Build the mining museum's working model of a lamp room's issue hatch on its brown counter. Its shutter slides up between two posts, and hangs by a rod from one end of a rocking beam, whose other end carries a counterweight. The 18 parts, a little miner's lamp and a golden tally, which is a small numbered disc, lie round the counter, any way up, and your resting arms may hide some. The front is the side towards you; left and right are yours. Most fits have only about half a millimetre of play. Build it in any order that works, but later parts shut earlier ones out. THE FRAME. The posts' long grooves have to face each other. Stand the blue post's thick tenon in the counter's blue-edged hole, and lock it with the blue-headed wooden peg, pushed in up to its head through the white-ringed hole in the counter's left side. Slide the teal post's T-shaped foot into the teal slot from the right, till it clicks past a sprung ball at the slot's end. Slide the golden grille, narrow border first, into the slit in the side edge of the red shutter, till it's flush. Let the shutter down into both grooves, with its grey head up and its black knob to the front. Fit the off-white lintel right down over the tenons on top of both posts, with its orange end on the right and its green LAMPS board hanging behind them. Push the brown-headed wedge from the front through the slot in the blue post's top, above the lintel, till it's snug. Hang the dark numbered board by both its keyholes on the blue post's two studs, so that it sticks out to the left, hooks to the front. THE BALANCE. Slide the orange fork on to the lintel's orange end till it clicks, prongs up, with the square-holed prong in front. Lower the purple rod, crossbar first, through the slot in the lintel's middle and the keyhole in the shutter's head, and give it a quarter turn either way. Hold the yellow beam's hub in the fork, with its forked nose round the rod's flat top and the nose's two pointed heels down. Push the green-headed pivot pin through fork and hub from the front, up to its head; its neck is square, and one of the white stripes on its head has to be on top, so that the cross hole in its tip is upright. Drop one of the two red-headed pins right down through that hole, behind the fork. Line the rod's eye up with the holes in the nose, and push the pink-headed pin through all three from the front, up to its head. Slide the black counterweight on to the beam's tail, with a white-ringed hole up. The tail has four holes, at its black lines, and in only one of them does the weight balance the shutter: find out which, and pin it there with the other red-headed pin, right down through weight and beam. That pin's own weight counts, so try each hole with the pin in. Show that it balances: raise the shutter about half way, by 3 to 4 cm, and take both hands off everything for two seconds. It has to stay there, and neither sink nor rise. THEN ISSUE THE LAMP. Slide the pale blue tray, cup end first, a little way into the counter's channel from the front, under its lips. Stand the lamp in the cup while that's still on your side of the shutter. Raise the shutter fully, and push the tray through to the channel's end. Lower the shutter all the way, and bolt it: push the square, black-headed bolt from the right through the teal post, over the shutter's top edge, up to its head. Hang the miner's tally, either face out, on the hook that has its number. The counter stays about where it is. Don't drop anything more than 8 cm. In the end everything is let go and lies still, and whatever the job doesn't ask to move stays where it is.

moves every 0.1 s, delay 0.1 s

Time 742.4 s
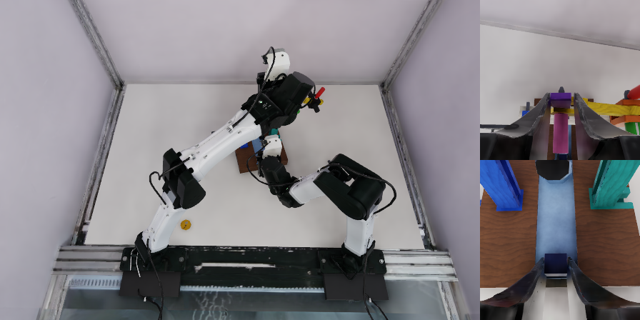C561 R515733385478534592598502522020 L513662405479527594598502522020

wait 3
R500500500500500500525
R500500500500500500525
R500500500500500500524
R501501500499500500506
hold
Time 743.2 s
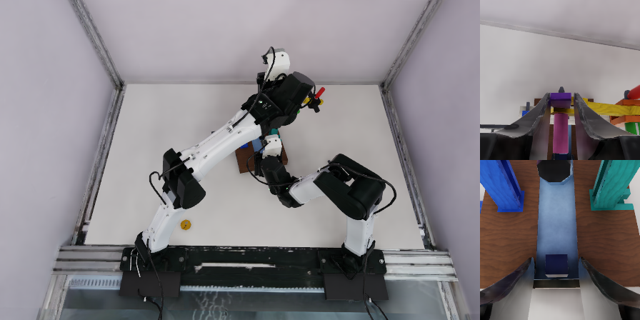C561 R515733385478533592597502522044 L513662405479527594598502522020

hold
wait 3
R502500491498500498500
R505500482497500496500
R507495468495494495500
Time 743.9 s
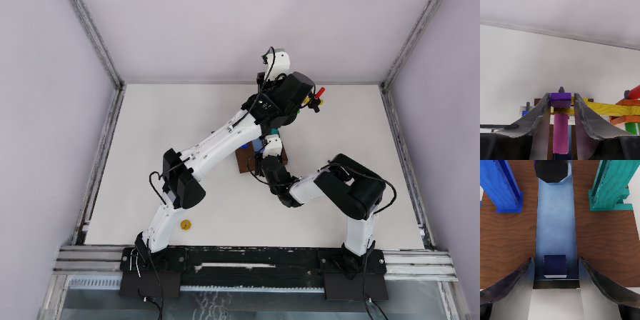C561 R516733386479534592598502522044 L513662405479527594598502522020

R511490457494489494500
R510489461495489495500
R520489474495490496500 L500501501500500499490
R531495485494490495500 L500501502501500498490
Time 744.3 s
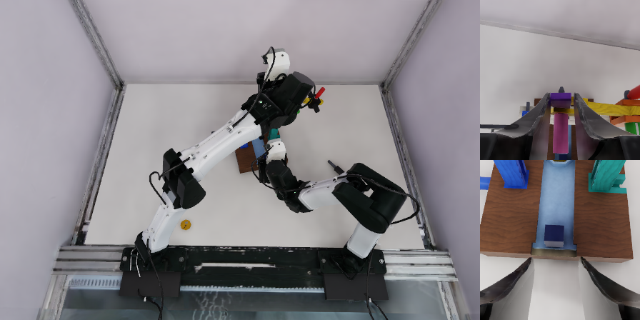C561 R518728376472538588595501530044 L513662405479527594598502522020

R544502485492490493500 L500501502501500496490
R537502490494492495500 L500501502501500496490
R533503486494489495500 L500502502501500495490
R531507481494486494500 L500503501501501495490
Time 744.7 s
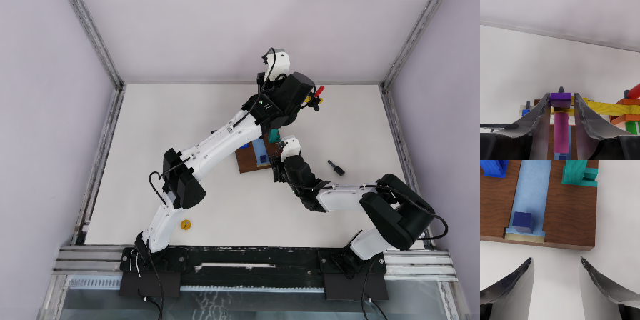C561 R529726375470543585594499534044 L513662405478526594597502523020

R540510476492485492500 L500505501501501494490
R531507481495489494500 L500505501500502494490
R527509483494487493500 L501507501500503494490
R528516483493485492500 L501510501499503494490
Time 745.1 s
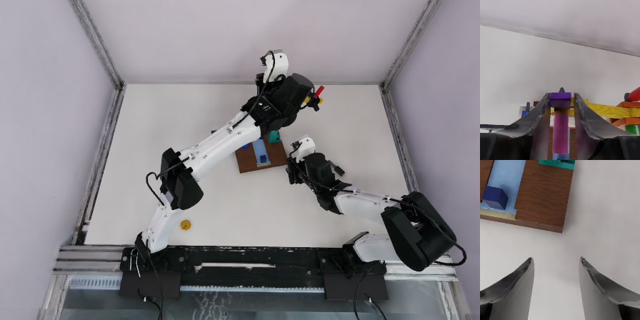C561 R541726373466548581591497541044 L512663406476524594597500524020

R538521482491484490500 L501512500499504493490
R544520484491484491500 L501514500499504493490
R539518485491482493500 L501518500499504493490
R534517485491481494500 L502518500499504493490
